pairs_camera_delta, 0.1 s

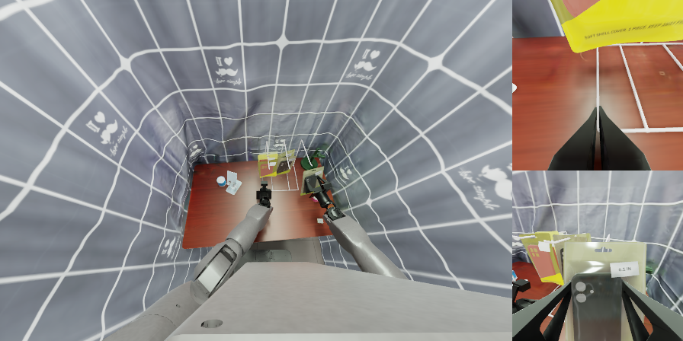R 314 49 808, -30 -82 49, 95 -27 13, 73. L 51 127 1034, -1 -43 90, 100 -1 0, 4. Base. Camera 973, 0 -50 -87

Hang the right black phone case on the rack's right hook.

R: position x=+1 y=-6 z=+2 rotation rx=+1.6 ry=-0.4 rz=+0.8 grip=-12 | L: grip=-4
